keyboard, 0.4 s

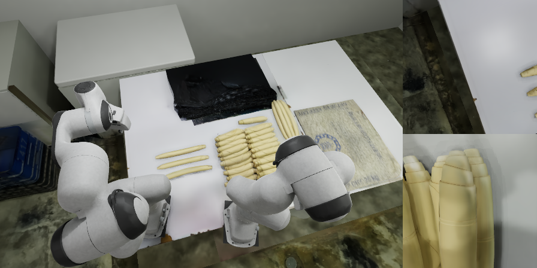R 465 1113 265, -29 94 16, 15 21 -97, 45. L -390 872 472, -3 100 -4, 99 3 -10, 78. Camera 1209, 2 89 46, 100 -2 0

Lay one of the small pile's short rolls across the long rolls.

R> a1 f1 w1 z2
